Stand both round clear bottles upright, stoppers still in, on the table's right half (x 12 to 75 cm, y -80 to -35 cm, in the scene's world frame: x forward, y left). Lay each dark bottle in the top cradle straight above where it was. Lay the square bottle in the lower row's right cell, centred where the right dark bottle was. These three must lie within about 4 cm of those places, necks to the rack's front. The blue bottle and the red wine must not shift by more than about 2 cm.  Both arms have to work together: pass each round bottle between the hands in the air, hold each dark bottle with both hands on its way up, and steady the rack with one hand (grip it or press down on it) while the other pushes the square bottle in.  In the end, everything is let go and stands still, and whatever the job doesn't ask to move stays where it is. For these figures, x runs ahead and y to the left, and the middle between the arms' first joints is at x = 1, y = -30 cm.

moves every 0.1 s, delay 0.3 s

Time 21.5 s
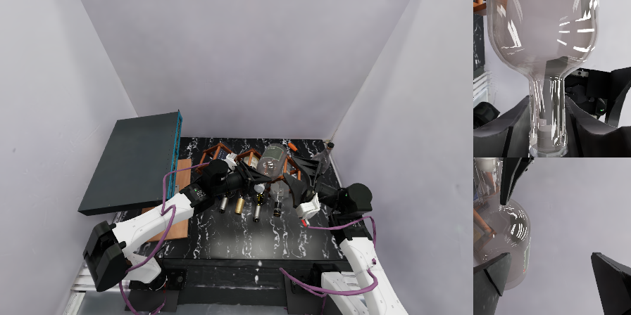C551 R548625341411492545509400500088 L534638338589518541511402517030

R502534507482501499500 L502491504503499496490
R501529504485501499500 L502491504503499496490
R500523501488500500500 L502491504503499496490
R500518500490500500500 L502491504503499496490
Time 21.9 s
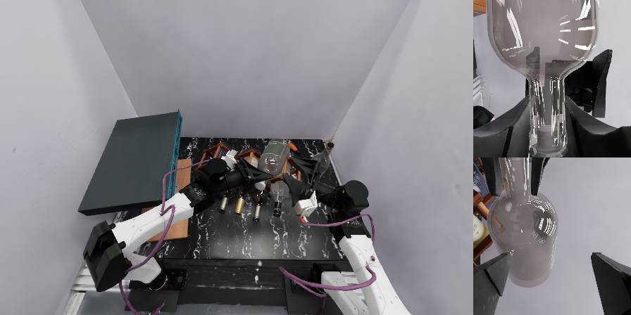C551 R549629343412495547508401506088 L534635339590513541508401513030

R500514500493500500500 L502491504503499496490
R500511499494499500500 L502491504503499496490
R499507499497499500500 L502492504503499496490
R499502499 L502491503503499496490
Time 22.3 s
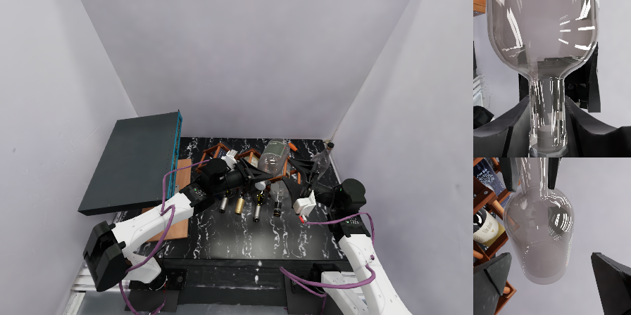C551 R549633344412500548508401514088 L534635339590513541508401513030

L501490502504499496490
L500487501504499495490
R499498499 L500487500504500495490
L500487500504500495490
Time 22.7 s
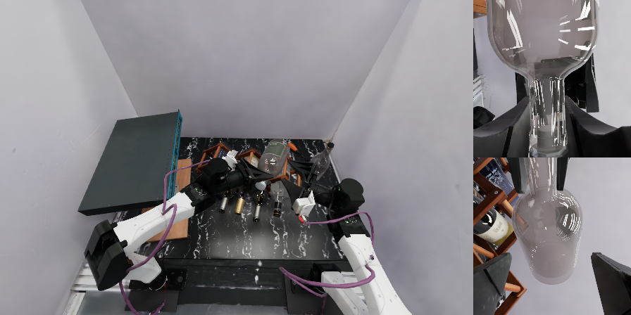C551 R549636344412502548508402518088 L535636339590513541508401514030

L500487500504500495490
L500487500505500495490
L500487500505500496490
L500487500505500496490
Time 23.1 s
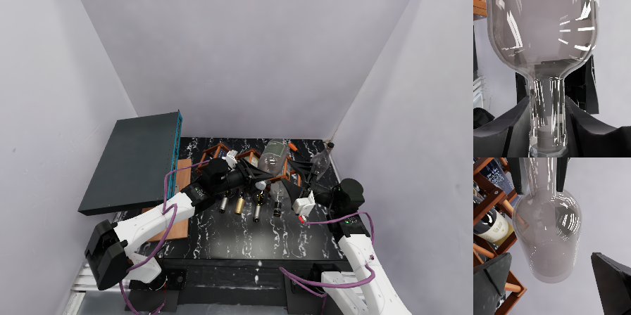C551 R549636344412502548508402518088 L535636340590514542508401514030

L500487500505500496490
L500487500505500496490
R495502508501501500500 L500487500505500496490
R490506516502502500500 L500487500505500496490
R486507520 L500487500505500496490
R483505520502503500500 L500487500505500496490
R485501518502504500500 L500487500505500496490
R487494514504505500500 L500487500505500496490
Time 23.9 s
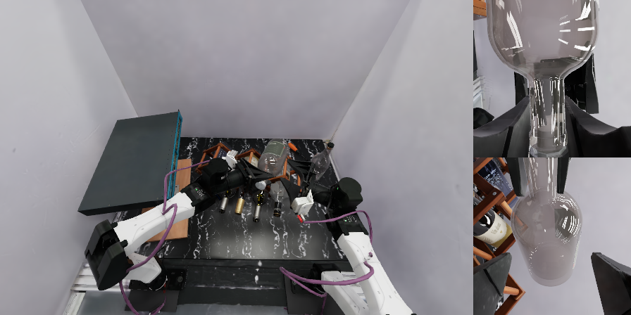C551 R548636346412501547508402518088 L535636340590514542508401514030

R488491512505504500500 L500487500505500496490
R487492511504503500500 L501487497504502496490
R487492509503502500500 L502487495504503495490
R487493507 L502487494504504495490
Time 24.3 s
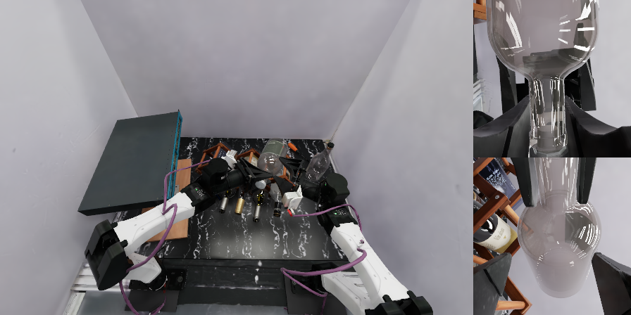C551 R543640351412502548508402520088 L535636340589514544508401514030

R491495505 L502487494504504495490
R494496503 L502487495504503495490
R497497502500500499482 L502487496505502495490
R496497502500500499482 L501486497505502495490
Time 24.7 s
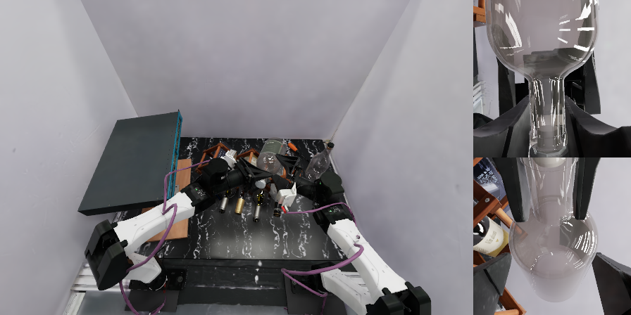C551 R540639354414500550509402517088 L534636341588514545508401515030

R496497501500500499483 L501487497505502495490
R497497502500500499484 L501486497505502495490
R497497501500500499484 L502487497505502495490
R497498500 L502487496505502495490
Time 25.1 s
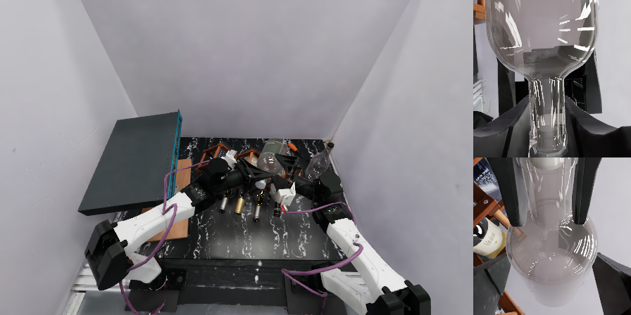C551 R540639354414500550509402516087 L535636341589514544508401515030

R498498500 L502487496504502496490
L502488496504502496490
L502488496504502496490
L502488496504502496490
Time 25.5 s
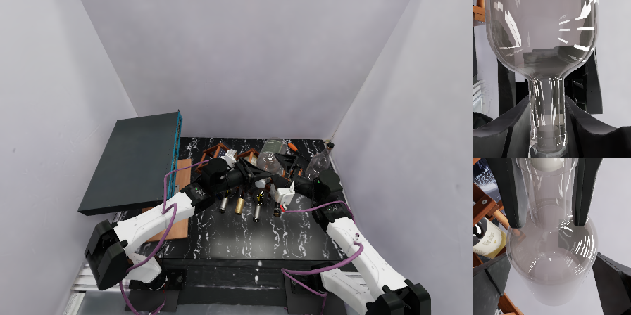C551 R539638354414501551508402516087 L534636341588514545508401514030

L502488496504502496490
L502488496504502496490
L502488496504502496490
L502488496504502496490
L502488496504502496490
L502488496504502496490
L502488496504502496490
L502488496504502496532
L502488496504502496532
R500498500 L502489497503501496527
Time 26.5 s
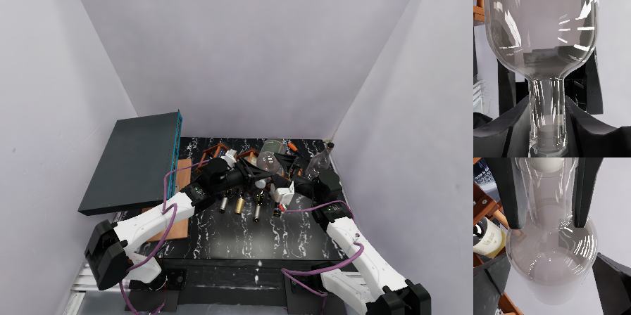C551 R539638354414502551508402517087 L534636341588514545508401514030

R503489500507500500490 L500496503499498498500
R505486502509501500490 L499496506498496497500
R505486502509502500490 L498497508497496498500
R503487501509502500490 L498497508498495498500
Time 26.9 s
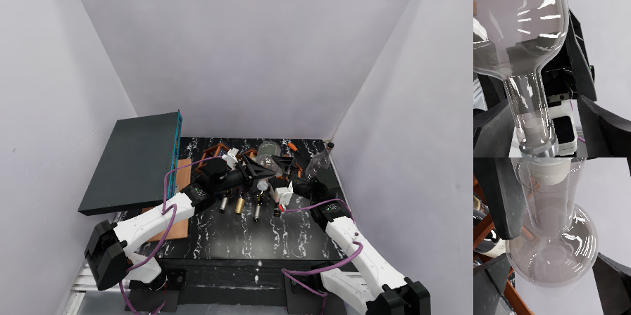C551 R537642354413505548509404525087 L535634338591510540507401508063

R503488501508502500490 L494497507498496498500
R503490501507501500490 L491498506498496499500
R505492501505502500490 L478499503499496500500
R507494500502503501490 L467499500499496501500
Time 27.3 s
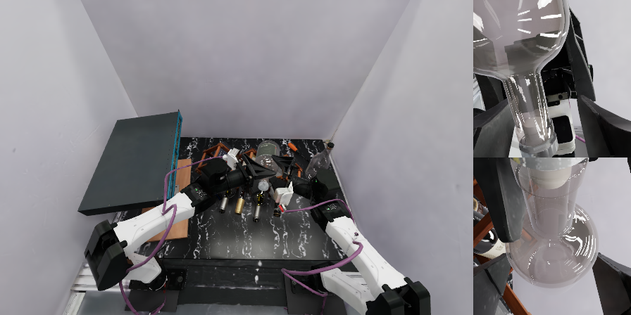C551 R537641354412504548508403524087 L536633338591509540506401508063

R524493498496512503490 L456508496503496511523
R542491498490521506490 L451517494506495522523
R563490497483531509490 L452537492510494539516
R575488495479538512490 L454564494511491554500
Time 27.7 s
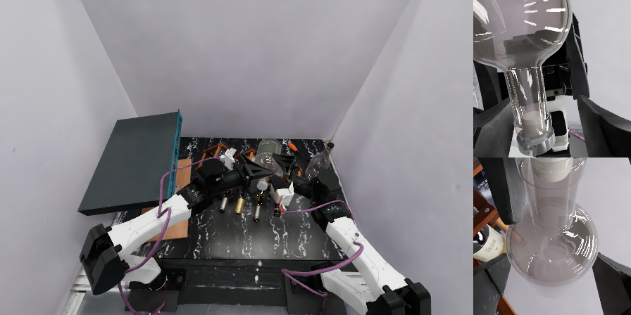C551 R537637353412501548508402517087 L532630336591505540502400507066

R577493495476539517490 L454599500509488567500
R573491494478537521490 L452638506504484578500
R566498500482532528490 L447665507500482585500
R561503505487529533490 L439669505501481588500
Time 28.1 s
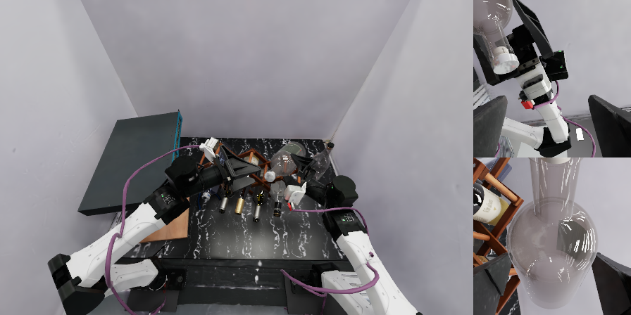C551 R555637352430505571518405525087 L518613329589499545510403480086

R556510509491527537490 L429661502503482587500
R552519511493525539490 L421655499505482586500
R549520514494524541490 L425635501502484576500
R548515517497524541490 L431616502500486566500
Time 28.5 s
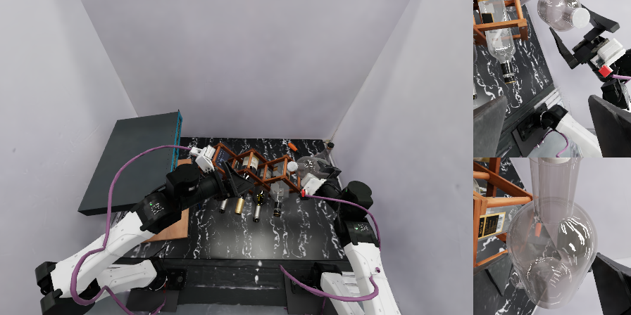C551 R576643352456514589543416535086 L512628328578524558549419469086

R546511520501525539490 L440591503496489553500
R544509521504525537490 L448577501493491544500
R535509522509525534490 L454570498491493539500
R528509524512525532490 L458569496489494537500
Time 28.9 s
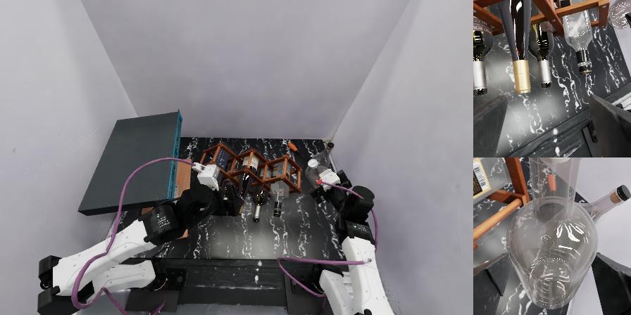C551 R597663354483523596580446527086 L502651327553545572583454468086

R522508525516526530490 L460569495489495536500
R521506527518527530490 L461569494488495535500
R516495526520524525490 L464566493488496533500
R513485524522521522490 L468555492488497528500
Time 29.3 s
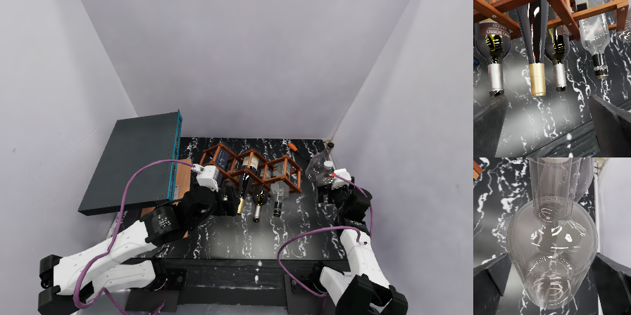C551 R610679357505530595596472504086 L499652329547545576587461470086

R507477518520514516490 L471539491490498521500
R501476512517508513490 L475525490492499515500
R497476509514504510490 L480518489493499511500
R494476508513502508490 L483515490494499509500
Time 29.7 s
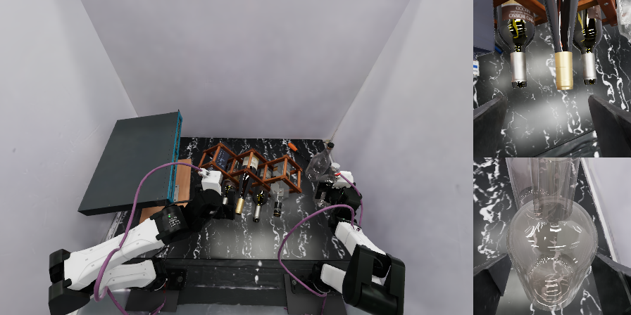C551 R616687362522527594597488481086 L495664329536555575593476474086

R493476508513501507490 L486512492495499507500
R493476508513500507490 L489509494496499505500
R493477508513500506490 L493506495497499503500
R495477508512499505490 L495503497
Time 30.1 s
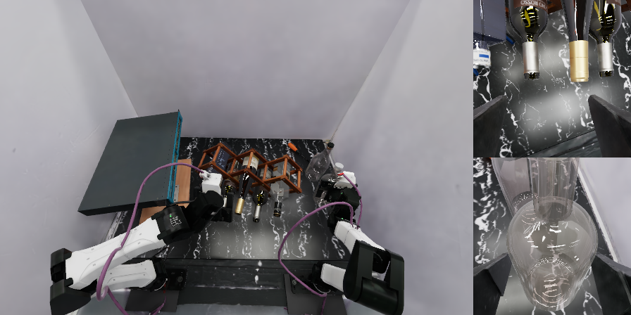C551 R618687362526526593597492475086 L492667328531560574595483474086

R497479507510499503490 L498501498
R498482505508499502490
R499487504505500501490 L501498500
R500491502503499500490 L501498501
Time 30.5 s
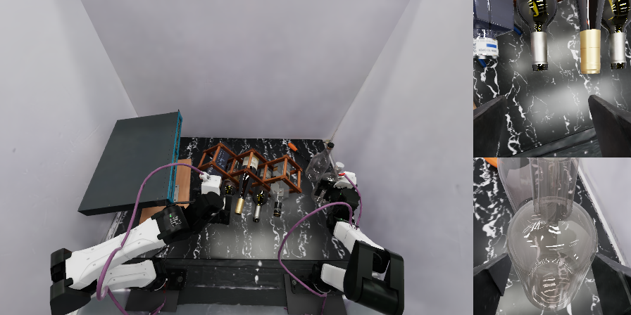C551 R616686363526522594597498474086 L490669327527564572596487475086

R500492502 L502499501
R500492502 L501499501
R500492502 L501499501
R501492501 L501499501
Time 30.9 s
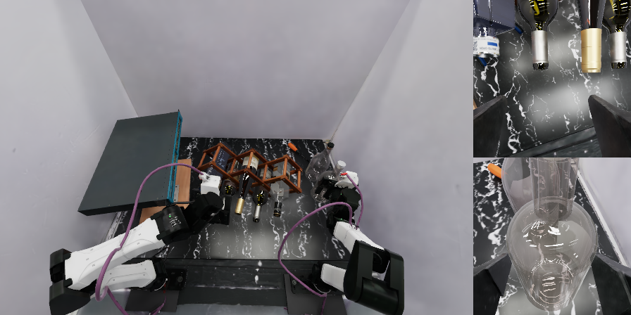C551 R616684364526519595596501473086 L489669327527564572596486476086

R501493501 L502499501
R501494501 L501499501
R501496502 L502499501
R501497502 L501499501
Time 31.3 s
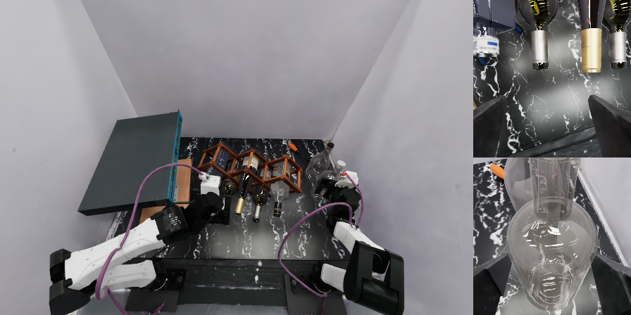C551 R616683364525519595597501474086 L489669327527564572596486476086

R501497502 L502499501
R501497502 L501499501
R502497502 L501499501
R502498501
hold
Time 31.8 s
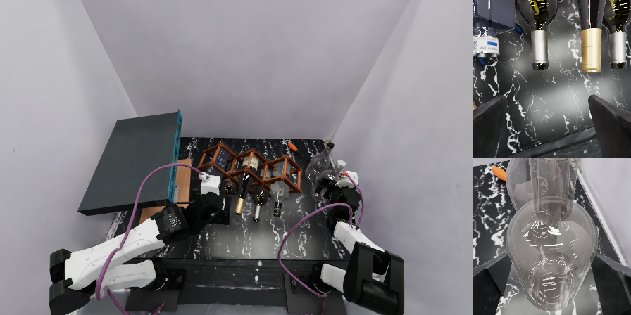C551 R615683364525518595597501475086 L490669327527564572596486476086

hold
hold
hold
R499507499500500500490
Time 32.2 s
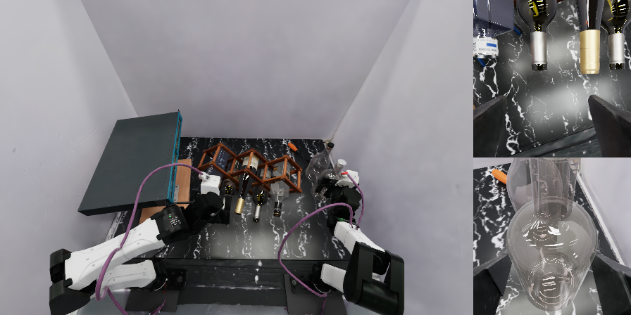C551 R616681365525517595597501475086 L490669327528564572596486476086

R499512499501500500490
R499517498
R500525497501501500490
R499533493
R498536491
R499530491498501501490
R499523492
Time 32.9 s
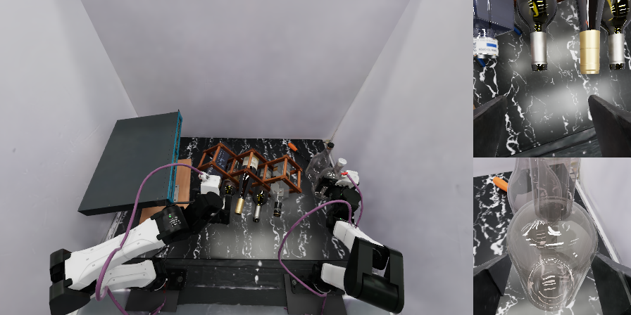C551 R616681366525512596597500475086 L490669327528564572596486476086

R500516493500501500514
R499513493
R499513493
R498525490494501503500
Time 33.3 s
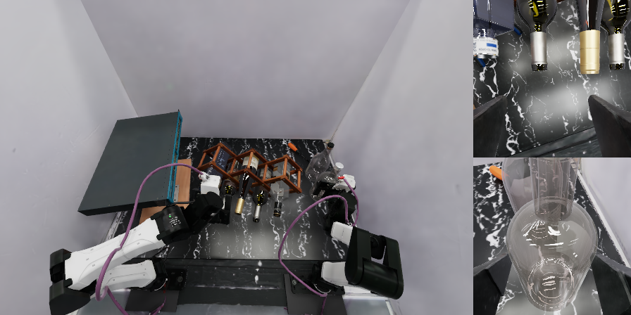C551 R616688365525513596597500475086 L490669327528564572596486476086

R498545487485501505500
R498557486480502507500
R498562486478502508500
R498561487478501508500
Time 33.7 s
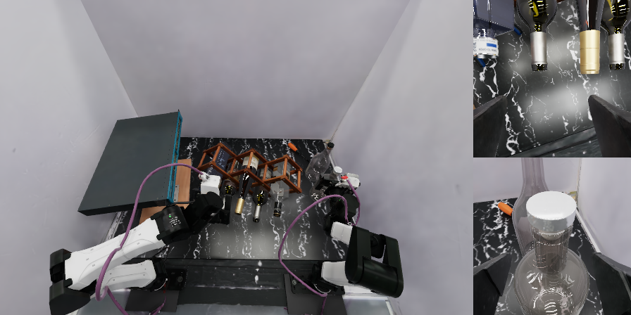C551 R616675367524493597597498476088 L490669327528564572596486476086

R499555486480501507500
R499545487482501506500
R495530478486501505500
R493519471489501504500
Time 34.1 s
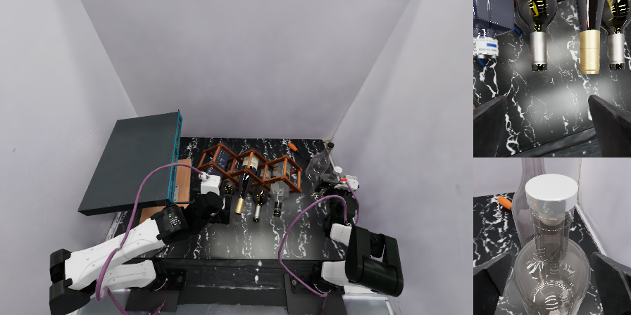C551 R616680366524498597597499476088 L490669327528564572596486476086

R486512456490500502500
R482503450491499500500
R464499452491495491500
R446500458489492482500
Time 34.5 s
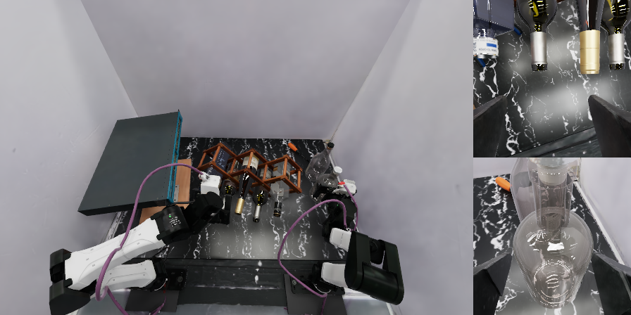C551 R614684360525504597597499475088 L490669327528564572596486476086

R429507465485489474500
R427515467481491467500
R436519468480496461500
R444515469481500455500
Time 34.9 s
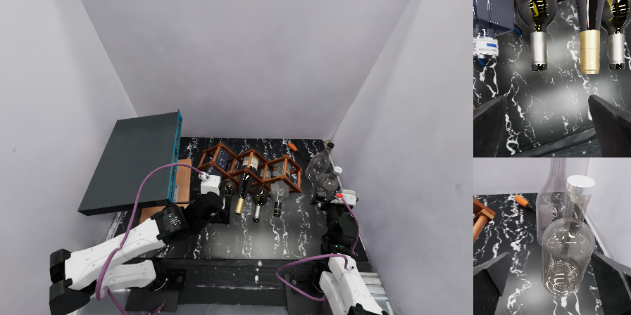C551 R600669347516489598598490483088 L490669327528564572596486476086

R448507468488501450465
R450501467495501448465
R449508466499499444474
R446507466503497444500
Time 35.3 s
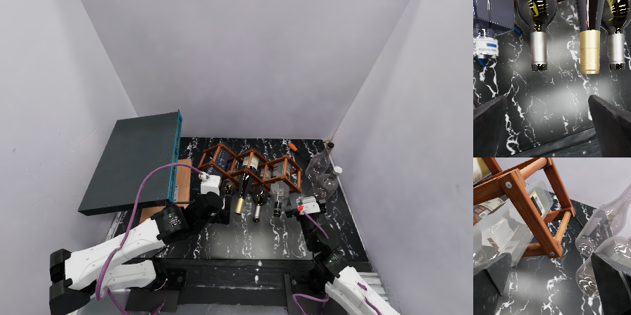C551 R568667338490494599592460506083 L490669327528564572596486476086

R442501466506494446500
R436496467507491449500
R436501474507490453500
R437508480507489455500
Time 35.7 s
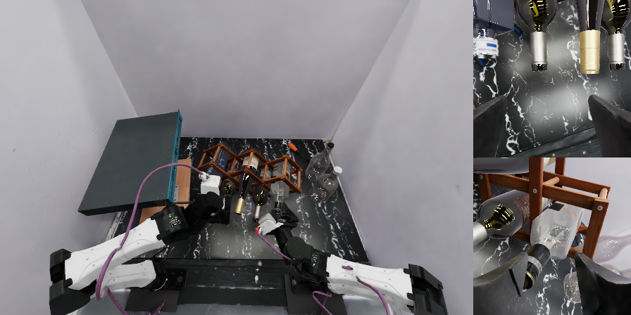C551 R544672327476506597557420519053 L490669327528564572596486476086

R442527496506490457500
R445539507505490460500
R444545515504489464500
R440545518502487468500
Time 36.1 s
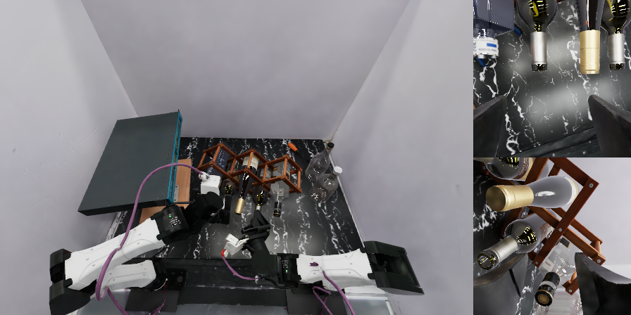C551 R521674320466513593517403519053 L490669327528564572596486476086

R437542519502486471500
R435542518501485472500
R445536514501487475500
R455531511501488478500
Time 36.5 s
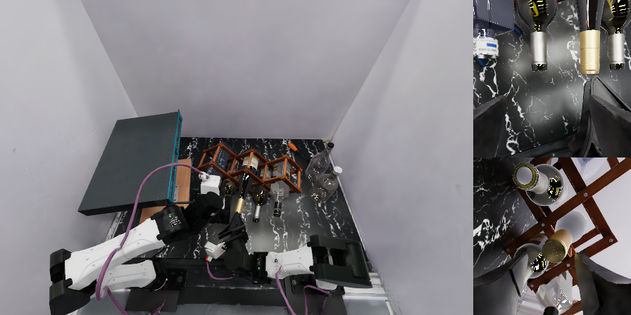C551 R505689324465523591480403517053 L490669327528564572596486476086

R474518506500492484500
R486510503500495489500
R494505502499497492500
R497504501499498493500
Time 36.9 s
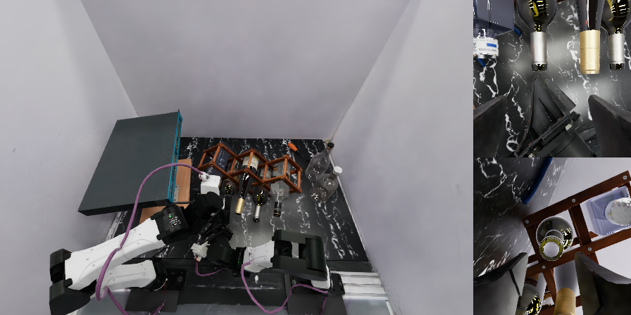C551 R489700329460530587460409513053 L490669327528564572596486476086

R497504501499499493500
R498504501499499494500
R499505501499500494500
R502508501498500493500
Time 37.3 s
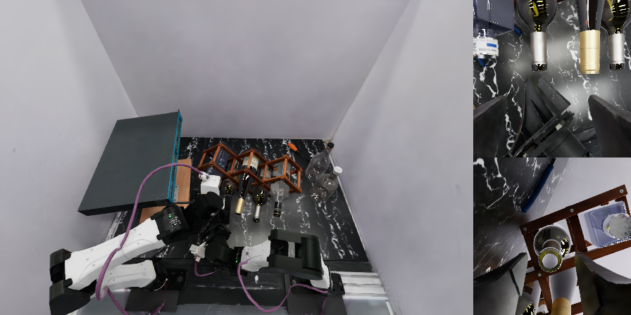C551 R487701329459530586457410511053 L490669327528564572596486476086

R504509500499500493500
R504508500499500495500
R503505499499500497500
R502503499
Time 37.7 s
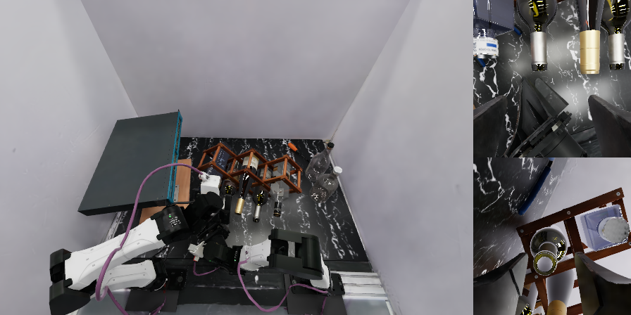C551 R486700330459531586455411511053 L490669327528564572596486476086

R501502500
hold
hold
hold
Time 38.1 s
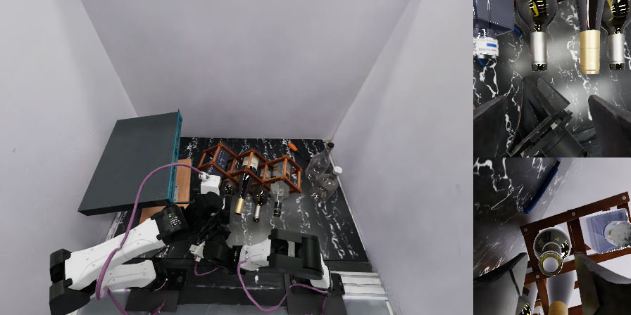C551 R486702330460534585452413512053 L490669327528564572596486476086

R505499520
R509498540
R511498547
R509498543
R501499522502496500500
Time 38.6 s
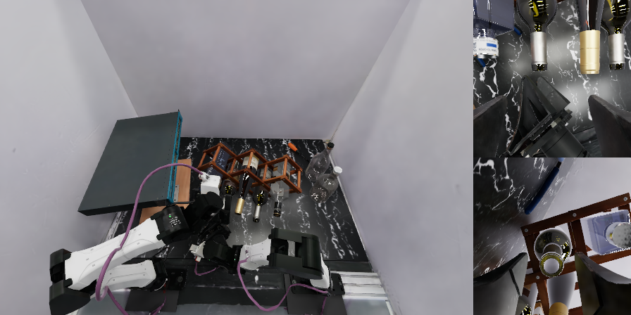C551 R487702332460535585451414512053 L490669327528564572596486476086

R494499506501494500500
R493498499501495500460
R495497498501497501460
R496497498502498501471
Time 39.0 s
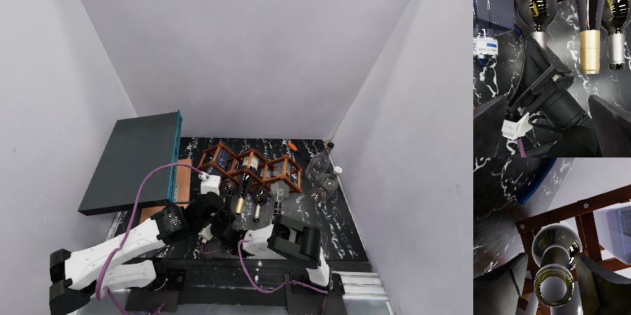C551 R492702346464535586452414515053 L490669327528564572596486476086

R497498498501498501487
R498498498501498501487
R498498499501499501487
R499498499
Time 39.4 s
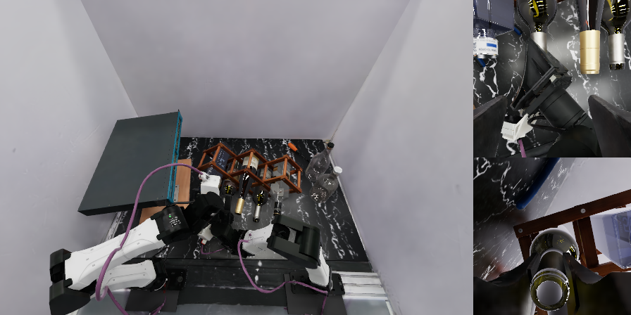C551 R491702346462535585451414514027 L490669327528564572596486476086

R499498499
R498498493
R498497487
R496497474
R494496462
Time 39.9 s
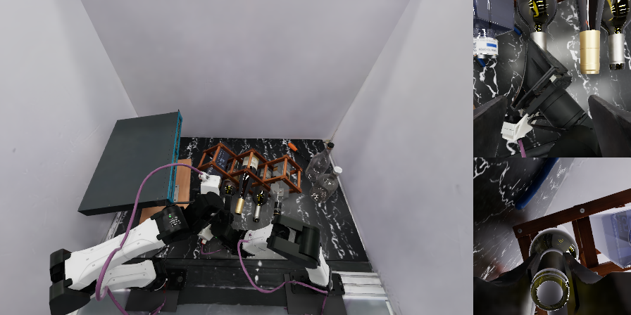C551 R491702346461535586452413513027 L490669327528564572596486476086

R493494454
R493493451 L500502500
R493492451 L499517501
R493490451499502502490 L499532501
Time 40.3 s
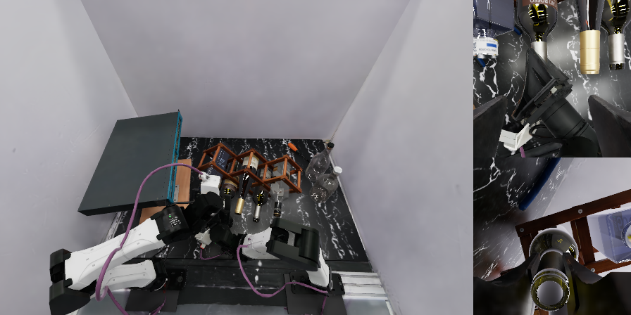C551 R490703340461534586451414512027 L490669327528564572596486476086

R492489451499503503490 L498547502
R491486452498504504490 L501548504501501497500
R492484461499505505490 L506530506503501495500
R495484469500506505490 L510513507504502493500
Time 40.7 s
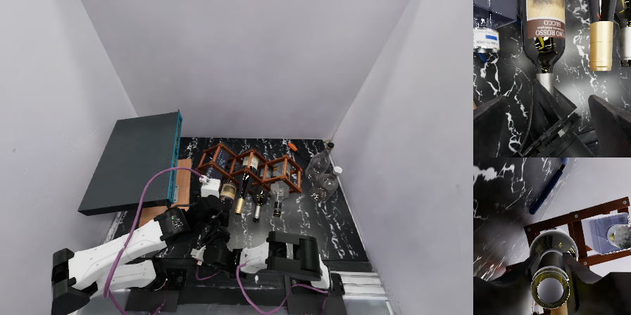C551 R487704327460534585448415510027 L489675326526565571596488476086

R500484483501507504490 L514496507505503493500
R503485494502507503490 L512493505504503494500
R505485500502507502490 L509494503502503496500
R505485503503507502490 L507496501501503497500
